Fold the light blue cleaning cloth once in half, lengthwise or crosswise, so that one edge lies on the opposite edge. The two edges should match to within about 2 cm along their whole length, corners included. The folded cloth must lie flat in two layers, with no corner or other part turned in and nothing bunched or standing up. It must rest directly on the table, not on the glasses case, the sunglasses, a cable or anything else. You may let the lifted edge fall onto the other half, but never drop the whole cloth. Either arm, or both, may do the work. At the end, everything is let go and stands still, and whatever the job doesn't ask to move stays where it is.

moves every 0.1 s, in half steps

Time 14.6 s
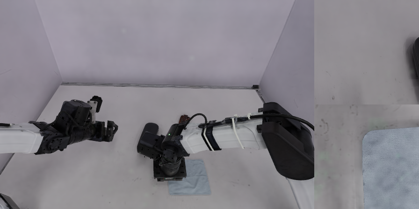C541 R512664344501598520600498504030 L455636379533559574594483471090

R499494502
R499496502
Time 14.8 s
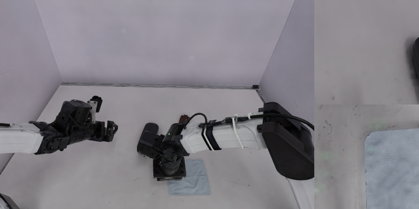C541 R512664344501598520600499504030 L455636379533559574594483471090

hold
R500498500500500500470
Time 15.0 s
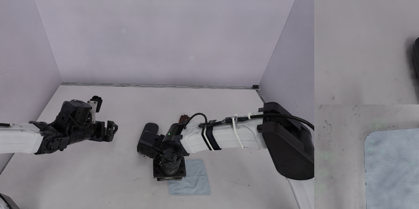C541 R512664344501598520600499504023 L455636379533559574594483471090

R500498500500500500470
R500498500500500500483
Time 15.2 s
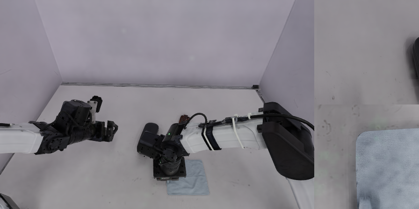C541 R512664344501598520600498504008 L455636379533559574594483471090

R499498502502500501492
R499498502502500501492
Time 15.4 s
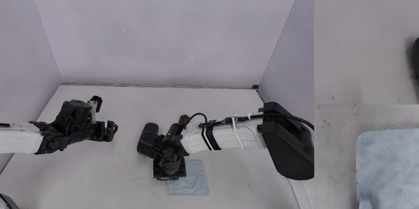C541 R512664344501598520600498504008 L455636379533559574594483471090

R499498502502500501492
R504478501
R512460501
R522438501
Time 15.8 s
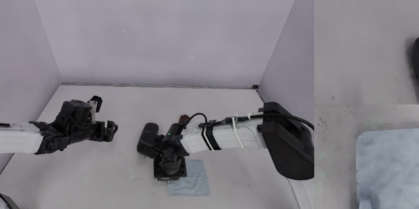C541 R513664344502598519600497504008 L455636379533559574594483471090

R530416503
R541404505502500511492
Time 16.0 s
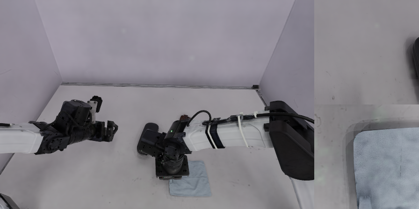C541 R515659343502598520600497504008 L455636379533559574594483471090

R552406506501500518492
R557432507500500517492
